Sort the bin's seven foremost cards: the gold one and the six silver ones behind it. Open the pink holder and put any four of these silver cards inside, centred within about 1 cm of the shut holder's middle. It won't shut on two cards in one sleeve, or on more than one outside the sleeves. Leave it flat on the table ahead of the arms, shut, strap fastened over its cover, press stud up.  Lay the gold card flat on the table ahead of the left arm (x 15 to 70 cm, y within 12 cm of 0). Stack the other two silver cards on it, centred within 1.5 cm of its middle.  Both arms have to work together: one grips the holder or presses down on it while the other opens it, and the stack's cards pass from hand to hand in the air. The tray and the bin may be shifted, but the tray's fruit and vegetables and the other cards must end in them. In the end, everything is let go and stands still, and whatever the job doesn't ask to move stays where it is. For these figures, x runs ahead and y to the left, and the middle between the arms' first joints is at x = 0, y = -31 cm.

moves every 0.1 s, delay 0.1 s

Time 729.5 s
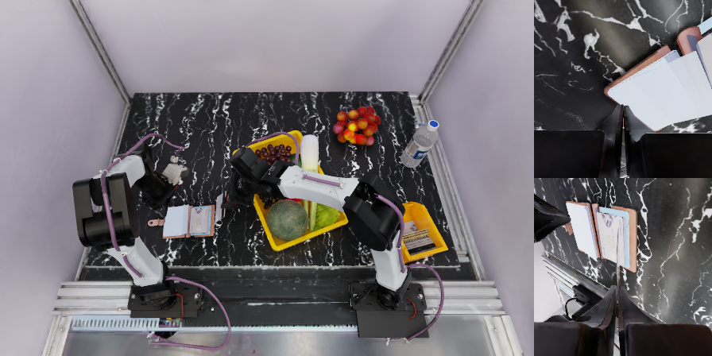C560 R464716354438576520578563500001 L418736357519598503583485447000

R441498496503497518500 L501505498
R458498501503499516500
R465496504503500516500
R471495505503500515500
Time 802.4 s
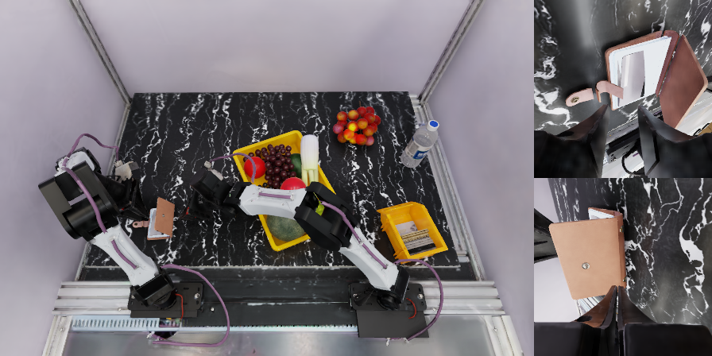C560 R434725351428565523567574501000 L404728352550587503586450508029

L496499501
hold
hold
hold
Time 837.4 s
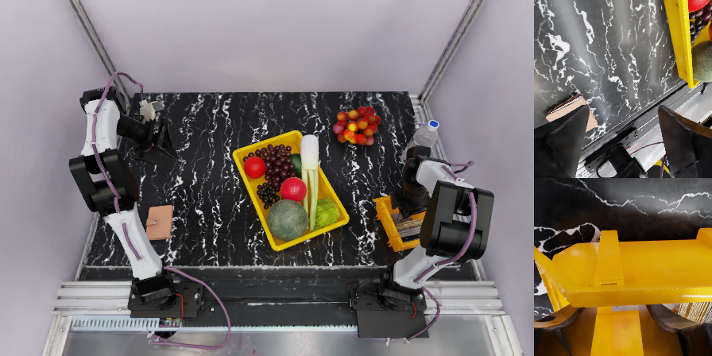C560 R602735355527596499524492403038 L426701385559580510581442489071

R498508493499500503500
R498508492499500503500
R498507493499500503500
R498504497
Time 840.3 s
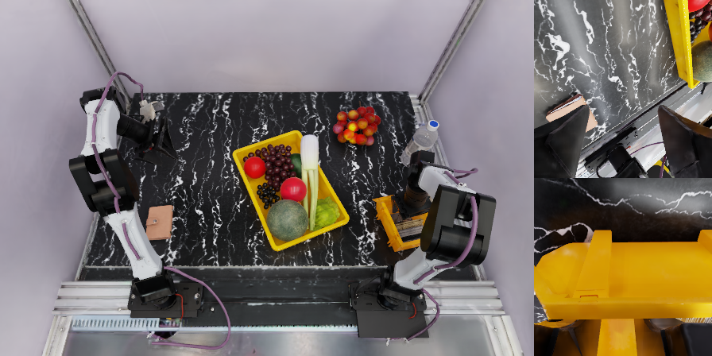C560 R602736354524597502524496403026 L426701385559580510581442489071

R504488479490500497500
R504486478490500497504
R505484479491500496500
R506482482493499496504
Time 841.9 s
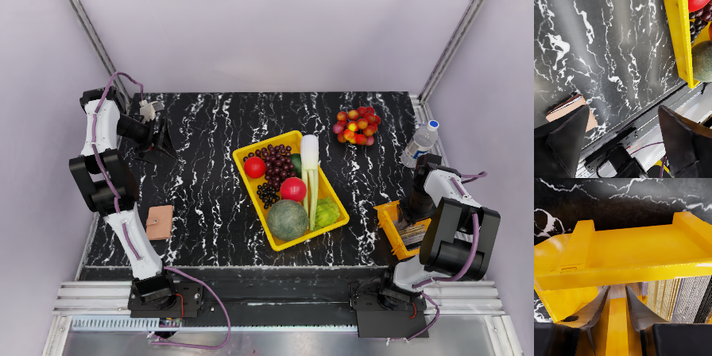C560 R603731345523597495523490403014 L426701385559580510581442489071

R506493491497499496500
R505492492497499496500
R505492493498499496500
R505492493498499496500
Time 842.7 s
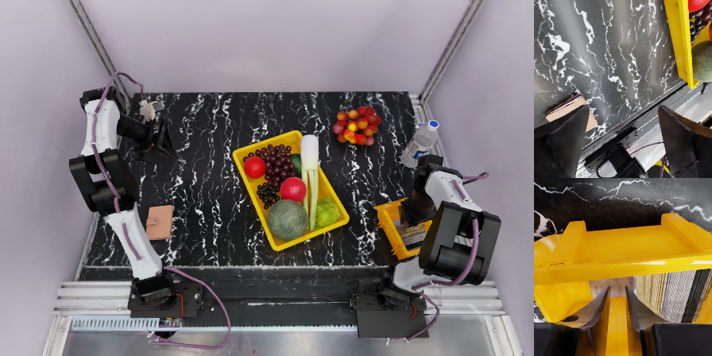C560 R604730343526596494524487404014 L426701385559580510581442489071

hold
R500499503
R500499503
R500499503
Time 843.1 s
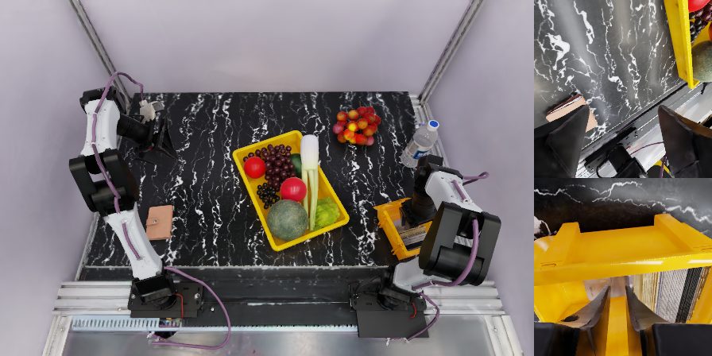C560 R604729342527596492524486404013 L426701385559580510581442489071

R500499503
R500499503
R500499503
R500499503
R500499503
R499500508504499501507
R498501513508499502500
R495503521514497503490
R492504528519497505500
R488507533523495507500
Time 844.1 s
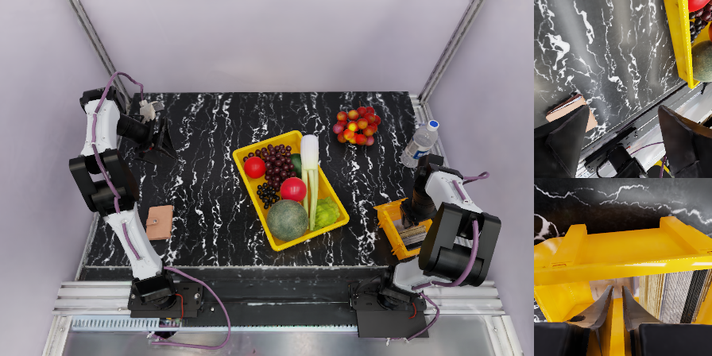C560 R604729344527596497524491403004 L426701385559580510581442489071

R486510535525495509506
R485510534522494509500
R487508533519495508500
R489504530514496506496
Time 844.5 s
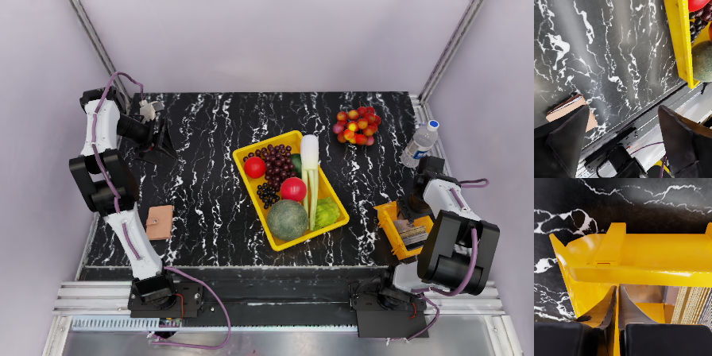C560 R602731352522596516526510404001 L426701385559580510581442489071

R490504526509496505500
R489506521505497504500
R489506521504497504500
R489503524504498503500
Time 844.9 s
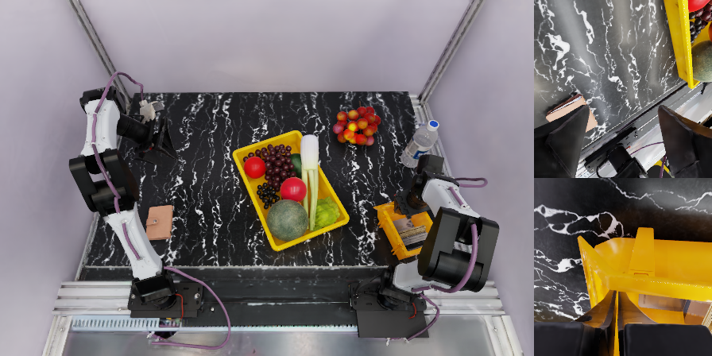C560 R601732357520596521528515405000 L426701385559580510581442489071

R491499527506499503500
R492499528506499503500
R493500526505500503500
R492501527505500503500
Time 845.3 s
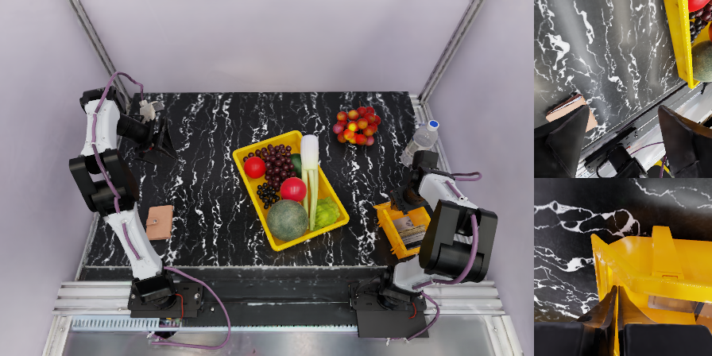C560 R599732361519596521528515405000 L426701385559580510581442489071

R491501529505500503500
R491501529506500502500
R491501529506500502500
R491501529506500502500
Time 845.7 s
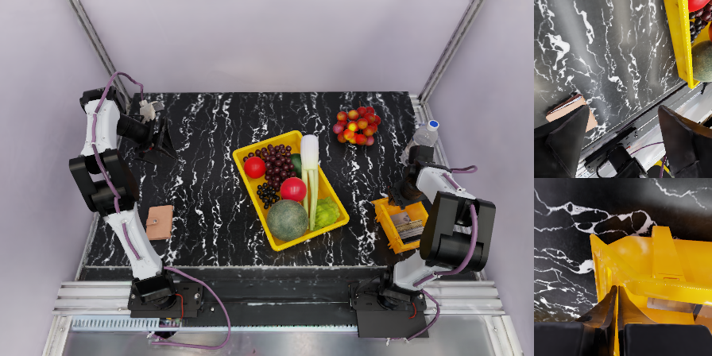C560 R598733364519596521529515405000 L426701385559580510581442489071

R492501530506501502500
R493501526506501502500
R495500522506500502500
R496500517506500502500
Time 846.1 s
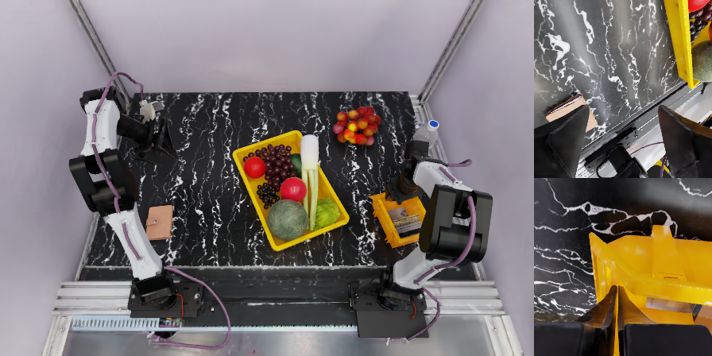C560 R597733368519596521528515405000 L426701385559580510581442489071

R496500516506500502500
R497500512506500502500
R499500507506500502500
R500500502505500502514
R501500497504500502506
R501497492498500500513
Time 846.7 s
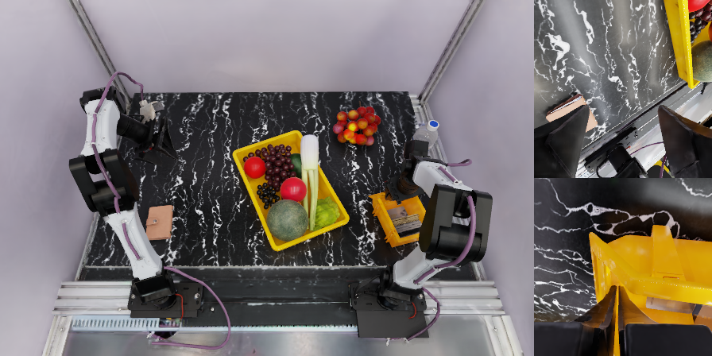C560 R597733368519596521528515405005 L426701385559580510581442489071

R502495487492500499506
R502493482487500497519
R504491480484501496512
R504495479482501496516
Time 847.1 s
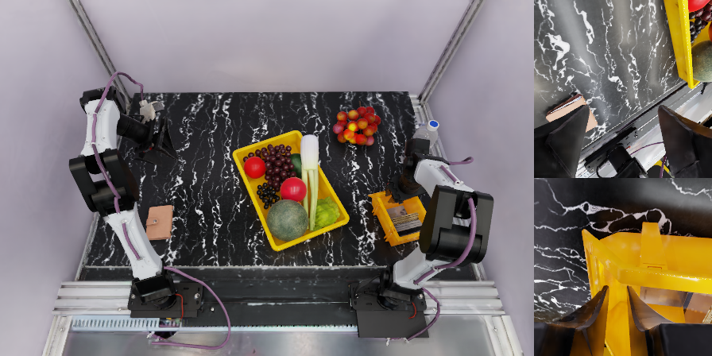C560 R598730367521596518528511405020 L426701385559580510581442489071

R502499475481501496509
R501501476482501497512
R501500477484501497506
R501500482488501498505
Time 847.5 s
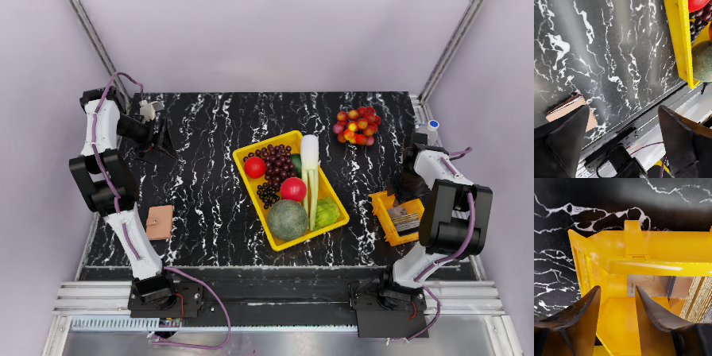C560 R599729364524597505527498404035 L426701385559580510581442489071

R501501486492500499500
R500502489494500499500
R500502491495500499500
R500502492496500499500
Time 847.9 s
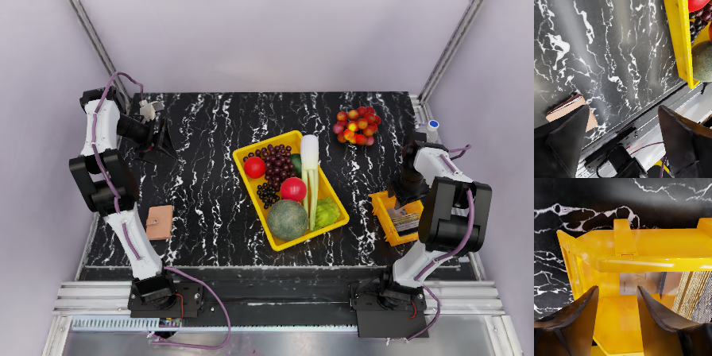C560 R599728362525597500527493404038 L426701385559580510581442489071

R499502493496500500500
R499502494497500500500
R499502496
R500501498
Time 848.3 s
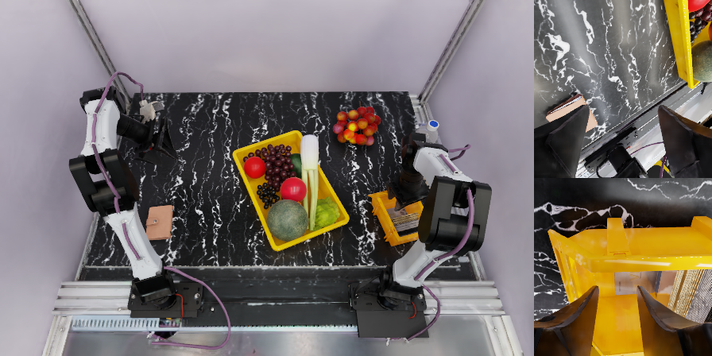C560 R599729361526597498527490404038 L426701385559580510581442489071

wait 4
R500505499
R500510498499501500500
R501514498498501500495
R501517496498502500495
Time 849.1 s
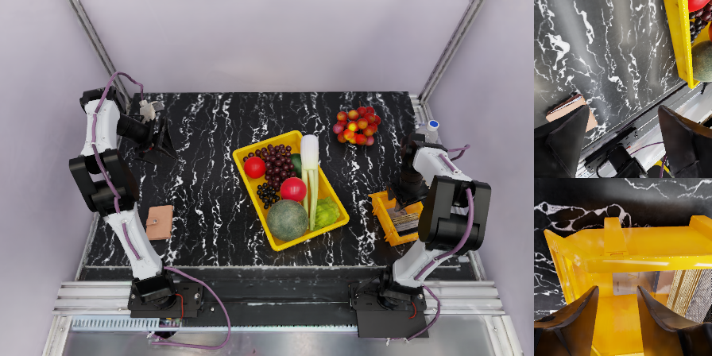C560 R599729360526597496526489404038 L426701385559580510581442489071

R501517496498501499500
R500516496
R500512496
R500510497
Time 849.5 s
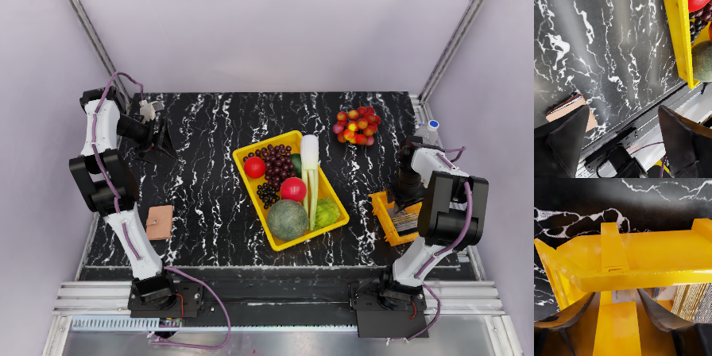C560 R599733360526596494525487404034 L426701385559580510581442489071

R500509497
R500510496
R499511495
R499511494498500500500
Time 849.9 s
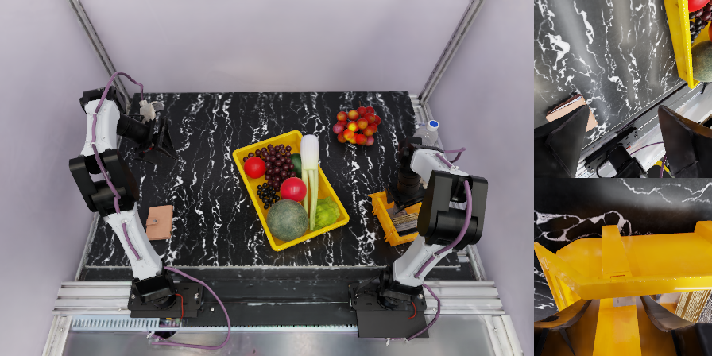C560 R599734360526596494525487404034 L426701385559580510581442489071

R500510495
R500508496
R499506497
R499505497
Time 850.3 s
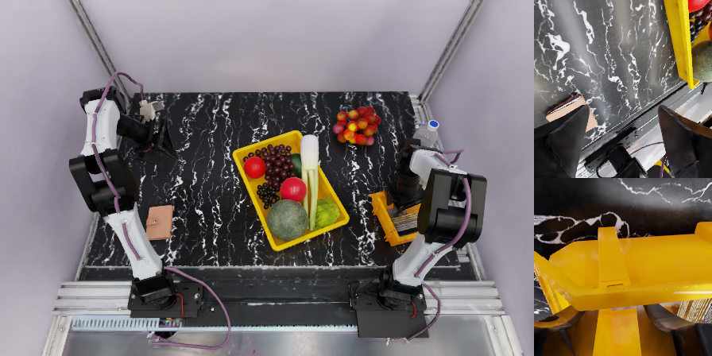C560 R599735359526596493525486404034 L426701385559580510581442489071

R500505497
R499505497
R499503497
R500502499
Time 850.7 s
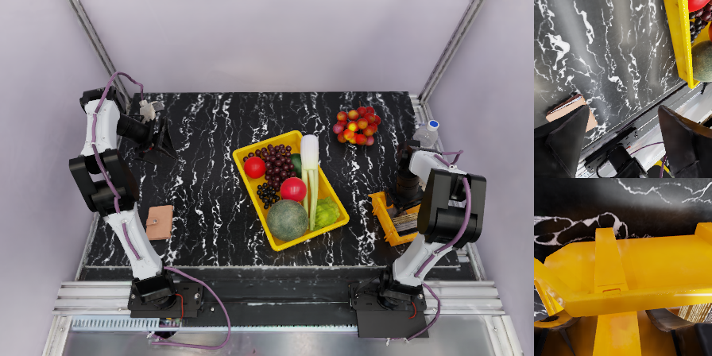C560 R599736359526596492525485404034 L426701385559580510581442489071

hold
hold
hold
hold
